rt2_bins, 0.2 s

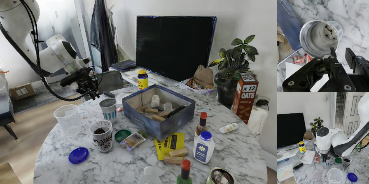R 578 260 162, 24 -31 -92, -59 70 -39, 24. Camera 157 -415 579, 67 58 -47, 63 -78 -7

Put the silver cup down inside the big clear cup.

0 128 128 128 128 128 128 185
